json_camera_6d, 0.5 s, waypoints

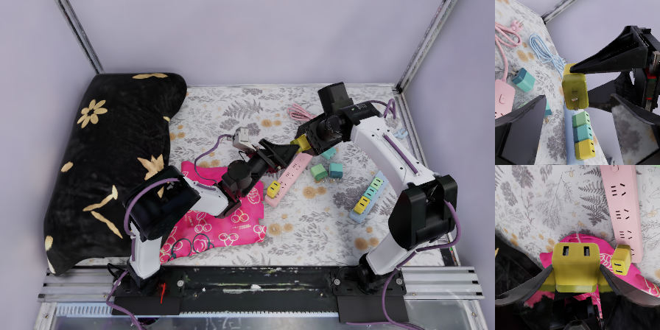R 162 -65 939, -18 9 98, 49 87 1, 41. L 115 -48 929, 62 -73 30, 34 -10 -94, 69. Camera 964, -1 -51 -86
{"right": {"position": [0.162, -0.065, 0.939], "rotation": [0.850, -0.485, 0.205, 0.492, 0.870, 0.014], "gripper": 0.041}, "left": {"position": [0.115, -0.048, 0.929], "rotation": [-0.711, -0.678, -0.187, 0.340, -0.099, -0.935], "gripper": 0.069}}

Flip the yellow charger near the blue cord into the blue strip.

{"right": {"position": [0.140, -0.054, 0.934], "rotation": [0.881, -0.443, 0.165, 0.442, 0.896, 0.047], "gripper": 0.026}, "left": {"position": [0.116, -0.048, 0.928], "rotation": [-0.715, -0.675, -0.181, 0.333, -0.101, -0.938], "gripper": 0.055}}
